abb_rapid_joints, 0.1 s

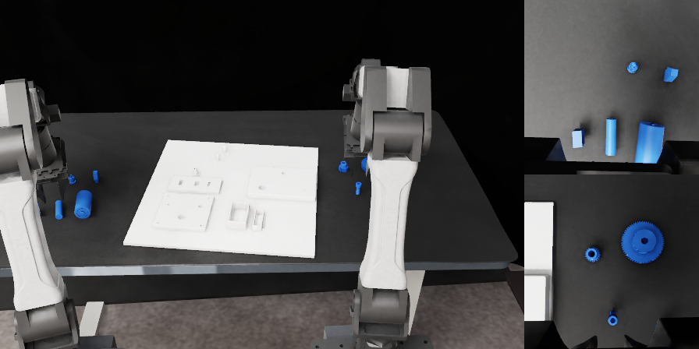R joints -7 113 89 -44 0 0, 419 -301 69, 37 -4 -93, -13 -99 0, 29. L joints 14 105 76 -38 0 0, 376 345 61, 39 10 -92, 24 -97 0, 33. Camera -542 -43 776, 81 -4 -59, -5 -100 0
T_ROB_R: MoveAbsJ [-7.1,112.8,88.9,-44.0,-0.4,0.2], vmax, fine, tool0;
T_ROB_R: g_MoveTo 29.0;
T_ROB_L: MoveAbsJ [14.1,104.9,75.9,-37.5,0.2,0.2], vmax, fine, tool0;
T_ROB_L: g_MoveTo 32.7;

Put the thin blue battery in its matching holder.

T_ROB_R: MoveAbsJ [-7.3,114.0,87.3,-40.6,-0.6,0.1], vmax, fine, tool0;
T_ROB_R: g_MoveTo 28.6;
T_ROB_L: MoveAbsJ [14.0,111.1,78.2,-34.6,0.0,-0.5], vmax, fine, tool0;
T_ROB_L: g_MoveTo 32.5;
